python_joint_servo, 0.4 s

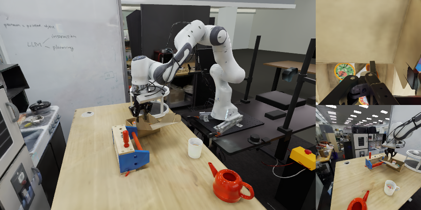R joints 10 25 -3 -101 -1 127 86, 651 84 141, 0 -2 -100, 98 19 0, 45. Camera 904 944 610, -35 -85 -39, -92 38 0
arm.servo_j([0.179, 0.444, -0.048, -1.765, -0.011, 2.221, 1.505])
arm.gripper.move(0.045)

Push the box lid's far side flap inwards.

arm.servo_j([0.171, 0.410, -0.042, -1.800, 0.013, 2.222, 1.483])
arm.gripper.move(0.046)
